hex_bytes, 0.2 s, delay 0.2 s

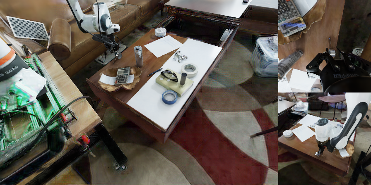R -265 632 905, 0 100 -1, -82 1 57, 39. Camera 726, -8 79 61, 99 10 0

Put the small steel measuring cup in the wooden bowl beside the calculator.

7FA8028688008008008DB
